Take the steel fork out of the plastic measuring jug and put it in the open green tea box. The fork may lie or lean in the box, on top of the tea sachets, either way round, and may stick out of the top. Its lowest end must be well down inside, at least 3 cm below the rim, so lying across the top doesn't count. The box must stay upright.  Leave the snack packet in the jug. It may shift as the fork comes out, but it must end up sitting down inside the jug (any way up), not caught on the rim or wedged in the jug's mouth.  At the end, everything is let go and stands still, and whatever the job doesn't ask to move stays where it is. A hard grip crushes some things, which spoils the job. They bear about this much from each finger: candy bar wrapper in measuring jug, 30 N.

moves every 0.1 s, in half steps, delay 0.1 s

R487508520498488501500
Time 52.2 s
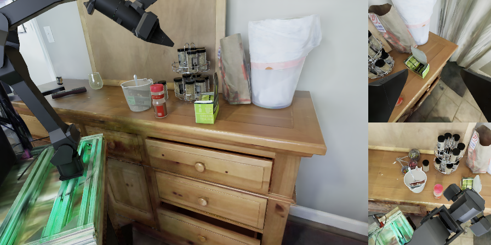C527 R487513397577560522527500404086

R474516542495476504500
R459526569491462505500
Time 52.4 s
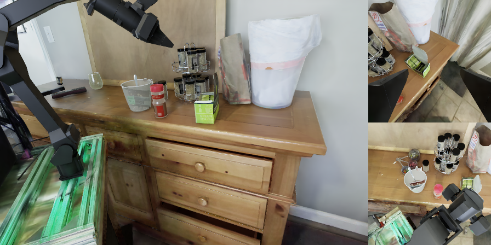C527 R485514401575561526534498406086

R449530586491452505500
R441536595489446507495
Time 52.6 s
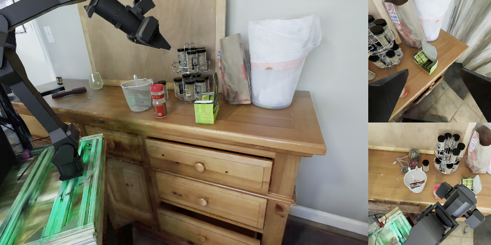C527 R480518409568564536549496413086

R437536598489444507495
R437536598487444506495
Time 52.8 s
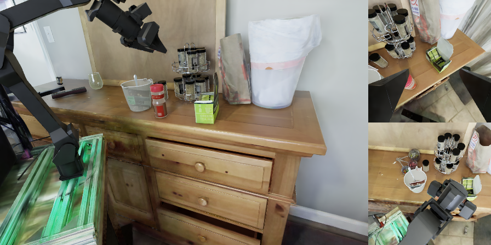C527 R474521419559567546565495424078

R438538600487444506500
R438540600488444508500
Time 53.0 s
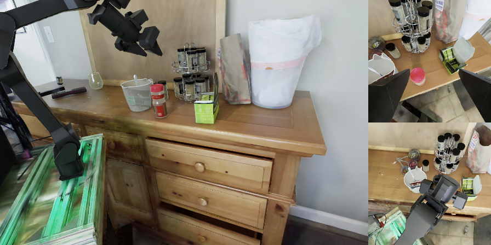C527 R468525429548570553579493439076

R437540598489444507500
R437536598489444507500
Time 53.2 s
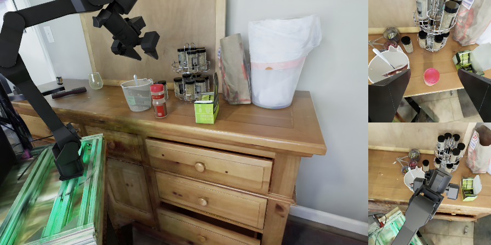C527 R462529439534574558589494456078

R439536597489444507500
R439536595489444507495
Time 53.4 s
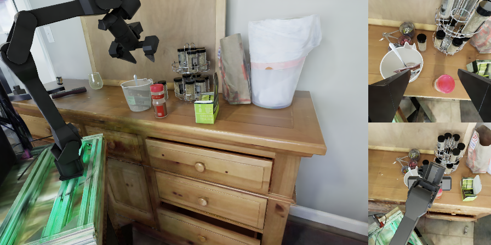C527 R455533449520577561596495474078

R439536595489444505495
R440534593489446505500
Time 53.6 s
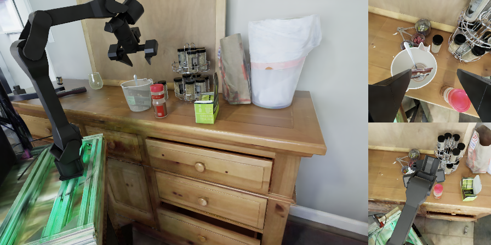C527 R449537458507579560600496494071

R441532589489448507500
R456524568491460505500
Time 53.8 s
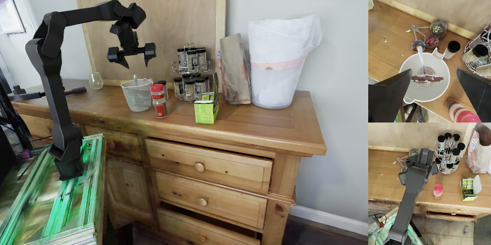C527 R444541467494582557599499512073

R468518550495470504500
R484508525498486501500
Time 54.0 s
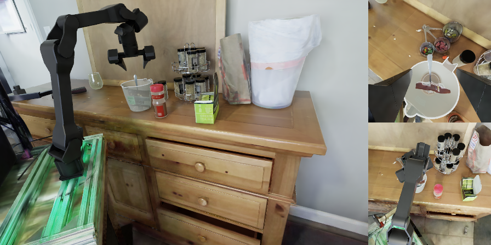C527 R440543472487583554597501523073

R494500508
hold
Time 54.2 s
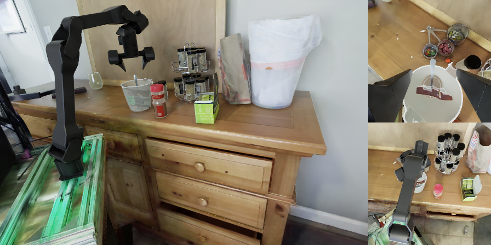C527 R439544474485583553597501525073

hold
hold
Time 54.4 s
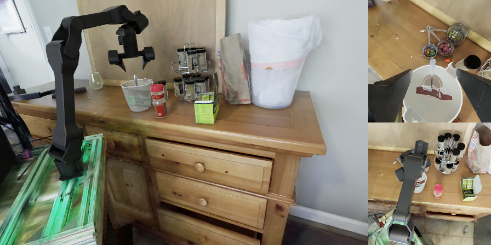C527 R439543473485583554597501525073

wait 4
R496512509500500500480
R493526519500502500480
R492534523500502500479
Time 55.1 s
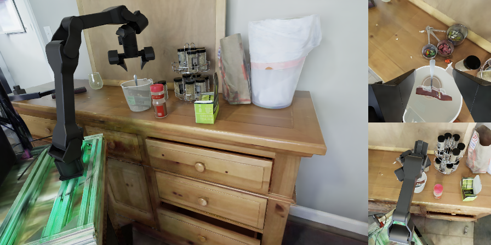C527 R439545475486583554597501525044

R492534523500500500495
R495532520500500500485
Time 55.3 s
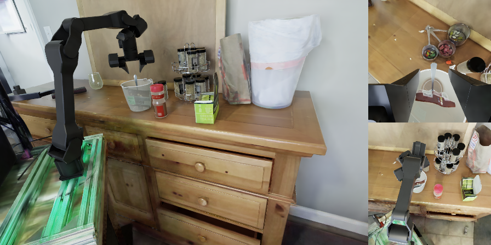C527 R438548477486583554597500525031

R495532520
R496526516498502501491
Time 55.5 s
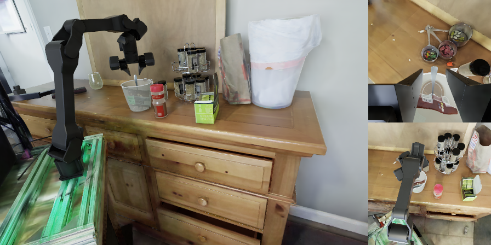C527 R437551479486583554597500524027

R497522513
R500514506500500500470
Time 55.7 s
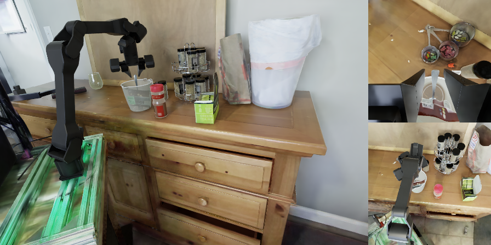C527 R437553481486583554597501524025

R501506502500500500475
R502502499500500500486
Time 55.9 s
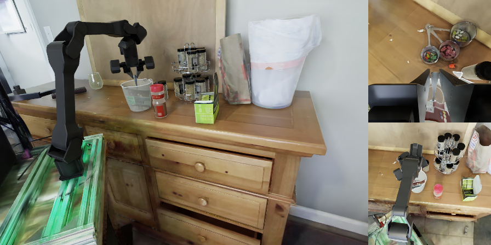C527 R437554481486583554597501524009

R502502499498500501491
R500502500500500500491
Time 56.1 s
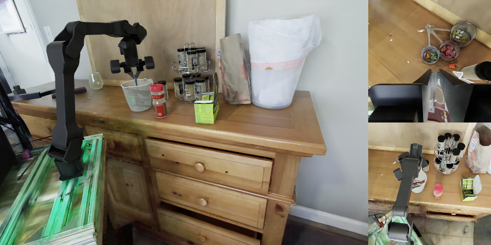C527 R437554481486583554597501524009

R500500500500500500491
hold
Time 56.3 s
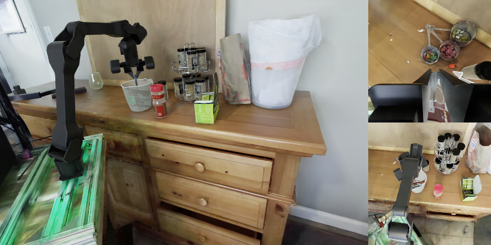C527 R437554481486583554597501524009

hold
hold
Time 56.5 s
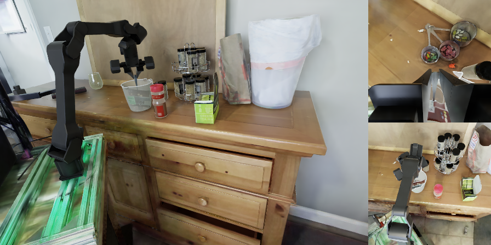C527 R437554481486583554597501524009

hold
R505492505507508502491
R511482509515514502491
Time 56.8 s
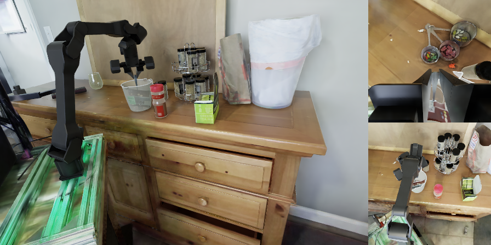C527 R437554481486583555597501523009

R513474511522522504491
R513470509524524504491
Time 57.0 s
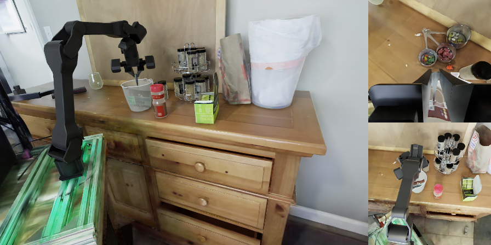C527 R438552482490578562599500516009

R512468507526522503491
R514468505528520503491
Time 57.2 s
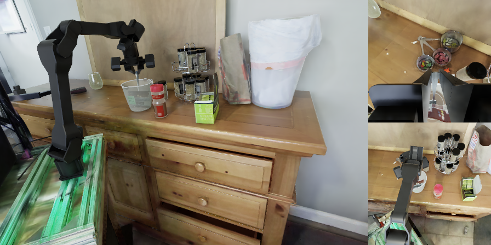C527 R440548483494572569600501507009

R513466501532518502491
R512464499532518502491
